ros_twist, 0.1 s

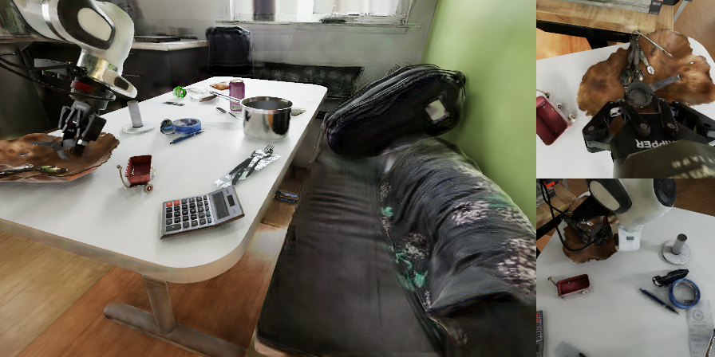R 396 211 49, -58 -12 -81, -18 98 -1, 52. Camera 265 -509 318, 66 55 -51, 65 -76 3

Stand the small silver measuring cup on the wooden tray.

twist: {linear: {x: 0.000, y: 0.000, z: -0.014}, angular: {x: 0.00, y: 0.01, z: -0.02}}
gripper: {position: 0.011}
